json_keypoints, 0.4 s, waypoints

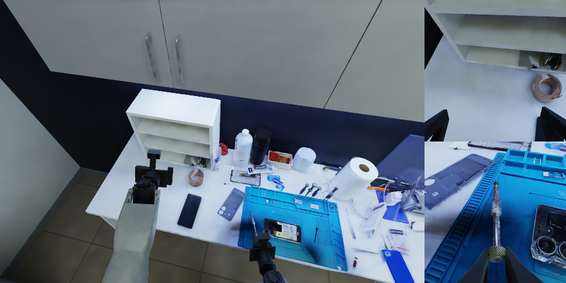R 418 -129 29, 88 8 -48, 8 -100 -1, 16. L 603 283 285, 79 7 -60, -1 -99 -13, 89. Base. Camera 157 61 1002, 64 0 -77, 0 -100 0
{"right": {"points": [313.1, -138.3, 86.5, 416.7, -110.8, 29.5, 419.7, -146.9, 29.2]}, "left": {"points": [507.7, 275.0, 357.6, 602.2, 229.4, 277.9, 603.5, 337.5, 292.2]}, "base": [0.0, 0.0, 0.000]}

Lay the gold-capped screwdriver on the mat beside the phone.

{"right": {"points": [322.4, -149.3, 68.5, 427.8, -131.0, 13.1, 429.4, -151.7, 13.1]}, "left": {"points": [507.7, 275.1, 357.7, 602.2, 229.5, 277.9, 603.5, 337.6, 292.2]}}
